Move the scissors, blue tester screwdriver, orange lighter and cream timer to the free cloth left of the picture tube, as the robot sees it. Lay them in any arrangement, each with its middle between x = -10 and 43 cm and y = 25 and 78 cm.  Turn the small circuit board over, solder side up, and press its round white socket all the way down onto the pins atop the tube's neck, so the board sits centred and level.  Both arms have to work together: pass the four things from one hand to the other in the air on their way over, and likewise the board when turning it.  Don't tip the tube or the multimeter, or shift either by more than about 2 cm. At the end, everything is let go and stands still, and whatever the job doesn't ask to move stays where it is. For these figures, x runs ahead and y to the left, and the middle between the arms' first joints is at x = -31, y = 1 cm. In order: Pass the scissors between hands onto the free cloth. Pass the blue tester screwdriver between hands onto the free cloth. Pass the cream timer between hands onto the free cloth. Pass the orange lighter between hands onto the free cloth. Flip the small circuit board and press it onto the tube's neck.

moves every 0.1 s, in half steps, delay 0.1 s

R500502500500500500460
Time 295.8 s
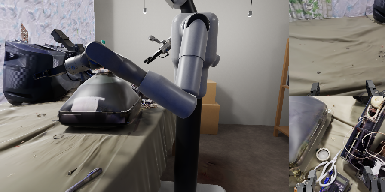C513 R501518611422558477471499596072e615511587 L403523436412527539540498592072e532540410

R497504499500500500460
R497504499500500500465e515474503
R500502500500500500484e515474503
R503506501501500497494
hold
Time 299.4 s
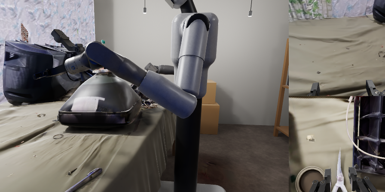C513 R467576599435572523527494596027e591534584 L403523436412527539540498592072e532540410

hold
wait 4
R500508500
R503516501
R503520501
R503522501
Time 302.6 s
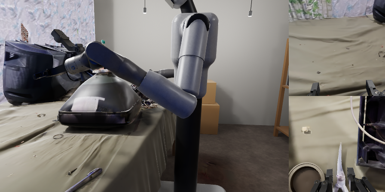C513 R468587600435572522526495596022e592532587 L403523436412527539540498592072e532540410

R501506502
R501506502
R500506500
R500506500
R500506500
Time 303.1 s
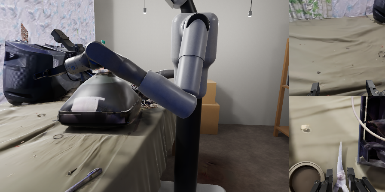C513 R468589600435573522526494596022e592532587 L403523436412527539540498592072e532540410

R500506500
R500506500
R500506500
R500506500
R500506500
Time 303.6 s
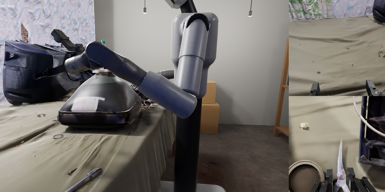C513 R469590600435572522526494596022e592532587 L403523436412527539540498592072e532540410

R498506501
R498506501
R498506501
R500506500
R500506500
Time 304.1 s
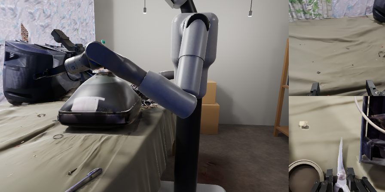C513 R468592600435572522526494596022e591532587 L403523436412527539540498592072e532540410

R500506500
R500506500
R500508500
R502510499
R504512498
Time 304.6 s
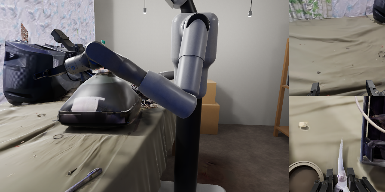C513 R468592600434572522526494596022e591532587 L403523436412527539540498592072e532540410

R504514500
R506516499
R500500500500500500500
R500500500
hold
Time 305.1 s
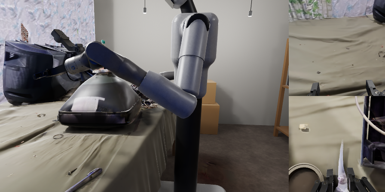C513 R467592600433571522526494596021e591532587 L403523436412527539540498592072e532540410

hold
R502502499500500500479
R502502499500500500479
R500502500500500500487
R500502500500500500487
R500502500500500500487
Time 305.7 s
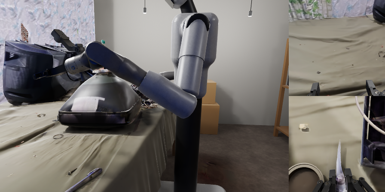C513 R467592600433571522526494596014e592531588 L403523436412527539540498592072e532540410

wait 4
R503454496498498501490
R504410491495496503490
R501398477486488512490
R505420463476482515490
R514440458475480513490
R514440458476480515490
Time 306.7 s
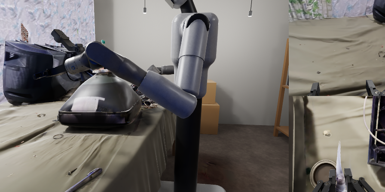C513 R469575591427568502514512598014e598526590 L403523436412527539540498592072e532540410

R514442456474480514490
R515442457474480514490
R515440457474480514490
R514442456475480513490
R513442454476478515490
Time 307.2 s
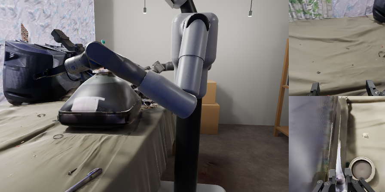C513 R473562579422555472493538592014e605518593 L403523436412527539540498592072e532540410

R513440449474478514490
R514442451473480513490
R513440449475478513490
R515438444475478513490
R515436439475478513490
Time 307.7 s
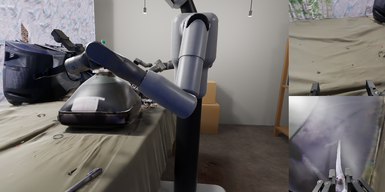C513 R477547564425535444470557577014e606515594 L403523436412527539540498592072e532540410

R515434437475476513490
R515430432475474513490
R513428429475474513490
R514428426475474513490
R516426421475472513490
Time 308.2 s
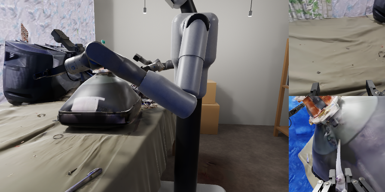C513 R481531548437513424450568553014e603516597 L403523436412527539540498592072e532540410

R518422417475472513490
R519420414475472513490
R521418413477472513490
R521418413477472513490
R522416411477470513490
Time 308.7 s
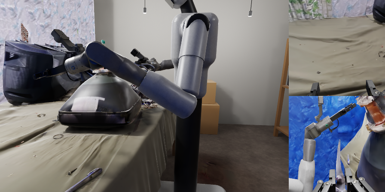C513 R486512527456489411434571524014e595520599 L403523436412527539540498592072e532540410

R513448445486482508490
R504476482496494505490
R501492497
R501494497
R502496499
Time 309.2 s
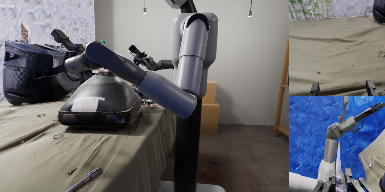C513 R488506520464482408430570514014e589524599 L403523436412527539540498592072e532540410

R502496499
R502496499
R502496499
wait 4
L510502526501508502500e505500497
L542508593507532505500e525502491
L596516675514562508500e545500482
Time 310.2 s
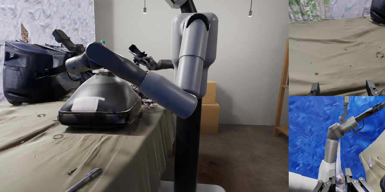C513 R488506520464482408430570514014e589524599 L406522444415524548549497587072e535540408

L658522721520582507500e564498476
L715518726527592508500e573494471
L747504693535590506500e576488472
L746490645536582503500e570486473
L705482591532562501500e552486478
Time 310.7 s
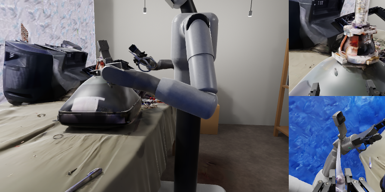C513 R488506520464482408430570514014e589524599 L459521494473497596596488526072e548539403

L630486545521538500500e535488485
L554498516508516498500e515494494
L514500504
hold
hold
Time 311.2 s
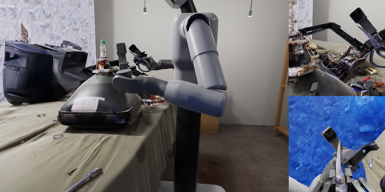C513 R488506520464482408430570514014e589524599 L474520500489488599599486509072e556538403

hold
L517506514507504492500e510504506
L554516544527512469500e529512523
L596522575552520444500e555520545
L618522590565524428500e572520561
L619512588565524423500e575514566
L598502574557518433500e567508559
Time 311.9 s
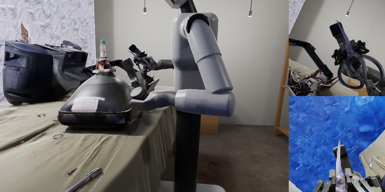C513 R488506520464482408430570514014e589524599 L496522516490451586581445478072e565541410

L564498549537510455500e545502541
L528500521513504482500e520500516
L505500504
hold
hold
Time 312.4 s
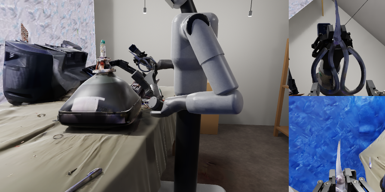C513 R488506520464482408430570514014e589524599 L504521522483440578568435465072e573541417

hold
L498498508504498500472
L497496515507496501472
L499494519507494501481
L499494519508494502500
L500494521510496501500
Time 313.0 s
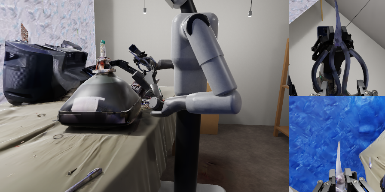C513 R488506520464482408430570514014e589524599 L504520525480436575570438465044e573543421

L500494521509496500500
L500492521509494500500
L501496513507496501500e488506507
L500494512e482506496
L499492514
